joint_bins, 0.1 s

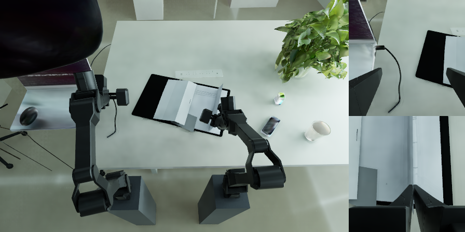R joints 3 75 38 -22 -7 26, 305 -192 61, 51 14 -85, -28 -91 -32, 0. L joints 11 63 69 -46 8 7, 319 267 276, 77 1 -64, 1 -100 -1, 86. Camera -191 2 876, 55 0 -83, -1 -100 -1

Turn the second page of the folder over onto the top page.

128 126 132 122 128 128 0 128 128 128 128 128 128 255
